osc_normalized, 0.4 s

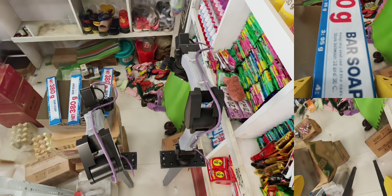R 370 -140 187, 37 9 -92, -40 -88 -25, 93. L 288 223 83, 70 -1 -71, -2 -100 -1, 66. Camera -195 9 870, 53 -1 -85, -4 -100 -1

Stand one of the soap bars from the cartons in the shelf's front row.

[-0.004, 0.014, -0.047, -0.009, 0.006, -0.004, -1.00, -0.037, -0.514, 0.137, 0.120, -0.191, -0.286, 0.45]
